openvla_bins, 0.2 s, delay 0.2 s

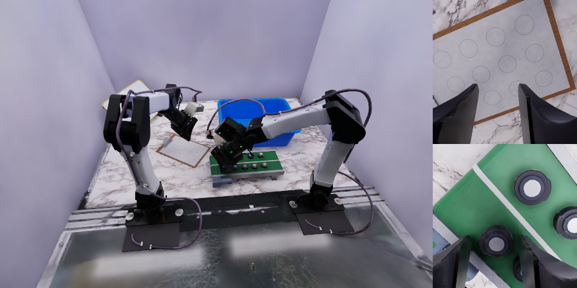R 37 89 843, -45 41 80, 57 -55 61, 46. L -137 -40 933, 42 38 82, 65 51 -56, 39. Camera 710, 0 -73 -68

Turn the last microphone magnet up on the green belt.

140 100 109 133 122 132 130 127 128 128 128 127 128 112
